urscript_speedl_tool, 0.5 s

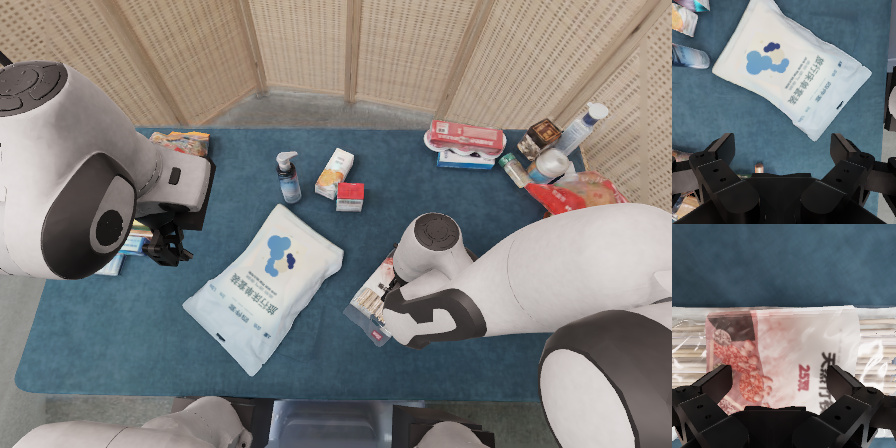R 153 853 203, 0 100 0, -64 0 -77, 85. L -238 545 217, 3 100 3, -9 3 -100, 85. Camera 871, -1 92 38, 100 1 0

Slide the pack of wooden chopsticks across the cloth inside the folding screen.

speedl(in_tool([0.087, -0.087, -0.001, 0.00, 0.00, 0.00]), a=5) # right
rq_move(0) # right
speedl(in_tool([0.000, 0.000, 0.000, 0.00, 0.00, 0.00]), a=5) # left
rq_move(0) # left
